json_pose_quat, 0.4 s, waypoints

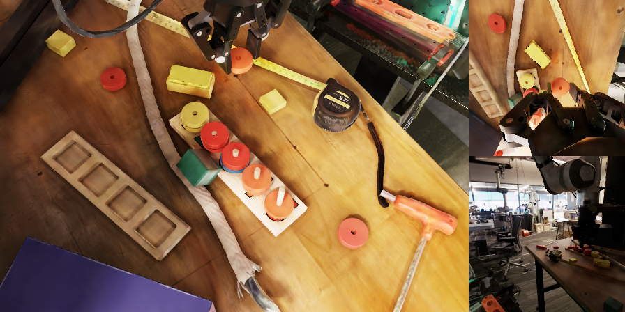R 498 -38 88, 2 0 -100, -96 26 -2, 35. Camera 780 204 537, -34 -30 -89, -67 75 1
{"arm": {"position": [0.498, -0.038, 0.088], "rotation": [0.010, -0.607, 0.794, -0.005], "gripper": 0.035}}

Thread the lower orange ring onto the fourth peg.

{"arm": {"position": [0.550, 0.009, 0.098], "rotation": [-0.001, -0.630, 0.777, 0.002], "gripper": 0.000}}
